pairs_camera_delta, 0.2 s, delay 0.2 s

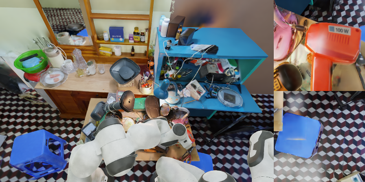R 678 383 738, -2 64 77, 100 -2 4, 23. L 314 332 989, 28 42 86, 49 71 -50, 56. Camera 1149, 2 -63 -78

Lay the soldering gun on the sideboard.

R: position x=+0 y=+0 z=+0 rotation rx=-0.1 ry=+0.0 rz=+0.0 grip=+1 | L: position x=+26 y=+32 z=+48 rotation rx=+3.9 ry=-3.4 rz=-0.6 grip=+3
